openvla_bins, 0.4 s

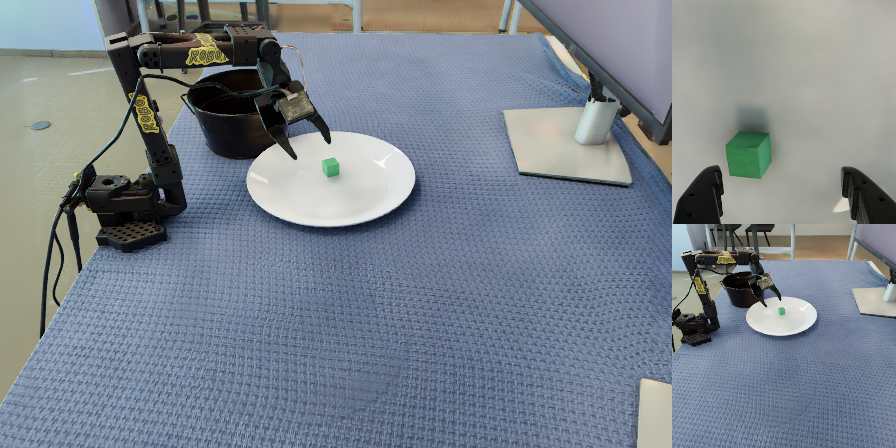R -44 -105 753, 23 73 65, -92 39 -11, 43. Camera 461, -2 -78 -63

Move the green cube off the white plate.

143 120 143 123 115 136 93
